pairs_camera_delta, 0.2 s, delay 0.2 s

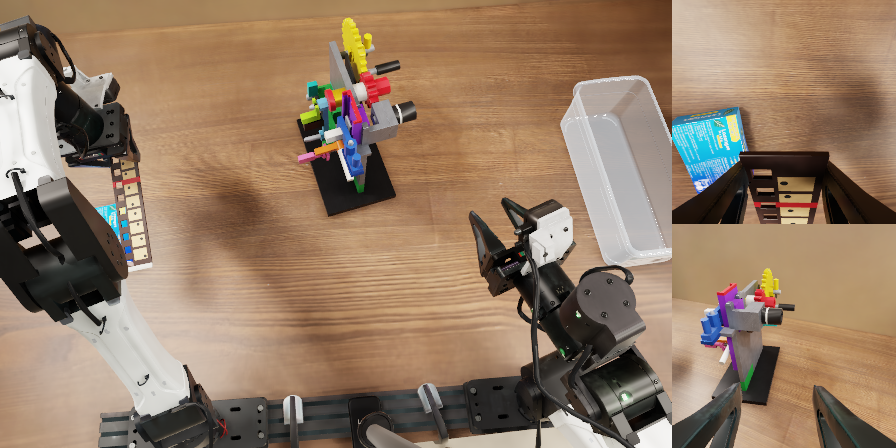R 199 -13 705, -41 -78 47, 91 -39 16, 45. L -325 -101 836, 18 31 93, 98 -18 -13, 43. Camera 891, -1 -37 -93

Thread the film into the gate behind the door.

R: rotation rx=-0.1 ry=+0.1 rz=+0.0 grip=+1 | L: position x=+72 y=-29 z=-62 rotation rx=+17.1 ry=+12.1 rz=+9.6 grip=-43
